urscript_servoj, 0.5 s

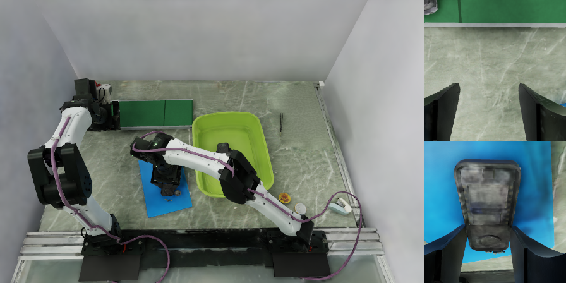R joints 65 145 134 -76 8 70, 201 139 34, 15 -2 -99, -9 -100 1, 46. L joints 9 97 75 -37 4 6, 394 363 121, 53 2 -85, 4 -100 0, 67. Camera -184 8 942, 53 -3 -85, -2 -100 2
servoj([1.1284, 2.5379, 2.3415, -1.3344, 0.1373, 1.2157]) # right
rq_move(120) # right
servoj([0.1580, 1.6971, 1.3051, -0.6413, 0.0634, 0.1075]) # left
rq_move(61) # left

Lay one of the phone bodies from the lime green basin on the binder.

servoj([1.1359, 2.5538, 2.3458, -1.2880, 0.1591, 1.2245]) # right
rq_move(156) # right
servoj([0.1511, 1.6813, 1.2928, -0.6305, 0.0658, 0.1072]) # left
rq_move(58) # left
